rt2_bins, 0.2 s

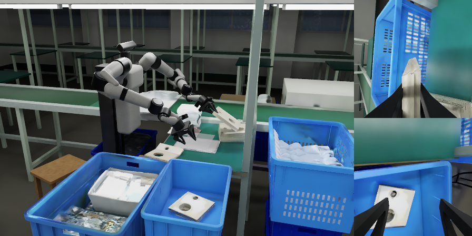R 478 -285 166, 46 30 -84, 88 0 48, 61. L 536 43 210, 81 -36 -46, -53 -12 -84, 16. Camera 898 -1663 812, -31 89 -34, 94 33 0

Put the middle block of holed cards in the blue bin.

0 128 134 131 130 126 132 84 126 126 129 124 129 124 255
